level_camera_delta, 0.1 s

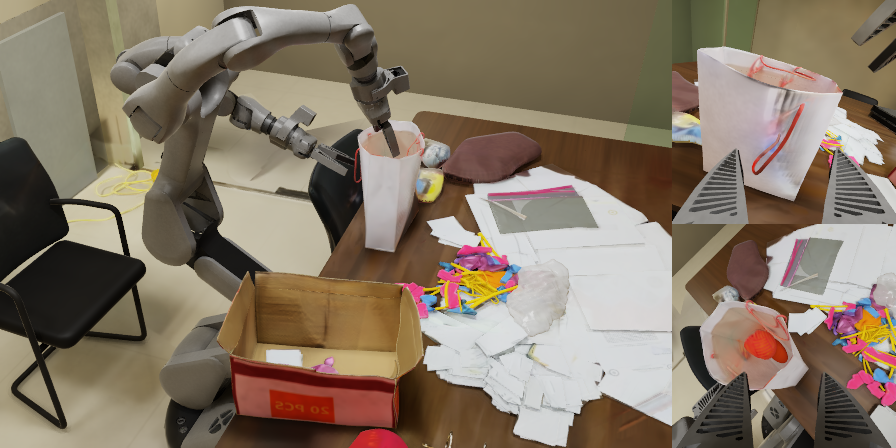R 131 898 1700, 25 90 35, 41 23 -88, 94. L 34 1050 1825, 88 36 -31, -20 -30 -93, 119. Camera 1265, 0 56 83, 100 0 0

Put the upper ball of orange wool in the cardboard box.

R502501514501500500501 L500500500500500500501
